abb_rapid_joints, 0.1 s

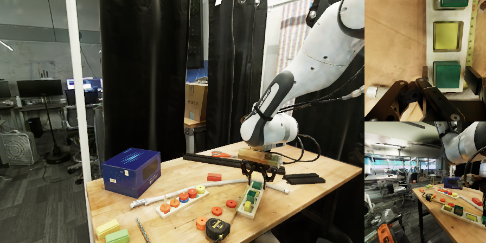R joints -14 11 -14 -139 5 151 45, 436 -237 26, 1 -1 -100, 97 23 1, 50. Camera 134 472 482, 70 -67 -25, -70 -72 -2
MoveAbsJ [-14.2,10.6,-13.6,-139.2,4.6,150.9,45.5], vmax, fine, tool0;
g_MoveTo 49.9;

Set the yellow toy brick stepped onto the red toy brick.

MoveAbsJ [-13.7,6.3,-14.2,-139.0,2.4,146.6,46.5], vmax, fine, tool0;
g_MoveTo 49.2;
